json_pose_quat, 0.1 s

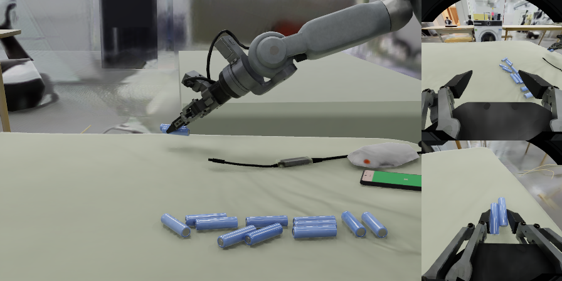R 798 -406 51, 73 -28 -62, -35 -94 1, 35. L 415 207 170, 95 -15 -27, -15 -99 2, 98. Camera 627 888 364, 6 -97 -25, -100 -7 0
{"right": {"position": [0.798, -0.406, 0.051], "rotation": [0.080, 0.886, -0.157, 0.429], "gripper": 0.035}, "left": {"position": [0.415, 0.207, 0.170], "rotation": [0.055, 0.794, -0.052, 0.603], "gripper": 0.098}}

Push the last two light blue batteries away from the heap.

{"right": {"position": [0.781, -0.351, 0.066], "rotation": [0.055, 0.891, -0.117, 0.435], "gripper": 0.028}}
